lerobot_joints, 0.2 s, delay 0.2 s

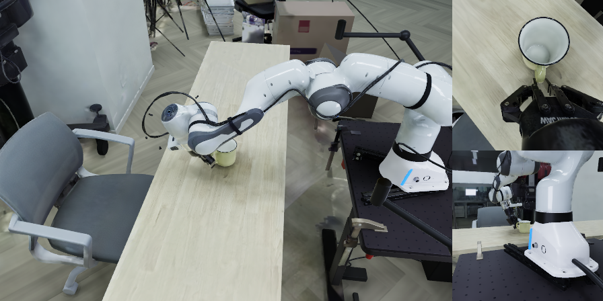R joints 5 75 -7 -48 -11 103 -39, 691 -52 34, -32 -30 -90, -72 70 2, 27. Camera 514 967 1008, 8 -75 -66, -99 -11 0
{"j1.pos": 4.9, "j2.pos": 74.8, "j3.pos": -6.8, "j4.pos": -48.0, "j5.pos": -10.9, "j6.pos": 103.3, "j7.pos": -39.2, "grip.pos": 30}

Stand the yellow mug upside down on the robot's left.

{"j1.pos": 14.2, "j2.pos": 78.8, "j3.pos": -12.4, "j4.pos": -45.8, "j5.pos": -21.8, "j6.pos": 95.4, "j7.pos": -44.4, "grip.pos": 30}
